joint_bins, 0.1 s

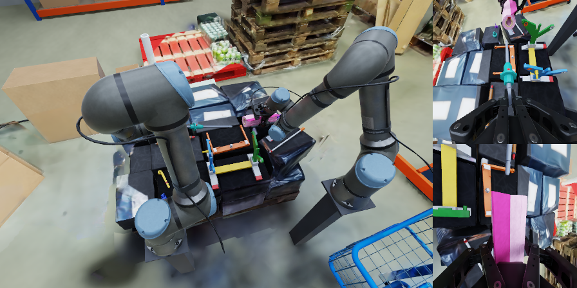R joints -51 -122 -125 -1 79 -57, 556 -186 220, 41 10 -90, 91 5 42, 69. L joints -77 -107 -127 -30 61 99, 522 251 293, 18 -47 -86, -98 -8 -16, 9. Camera -264 245 1146, 59 -12 -79, -22 -98 -1

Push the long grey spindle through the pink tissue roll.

128 128 128 128 128 128 201 127 126 128 131 128 127 0
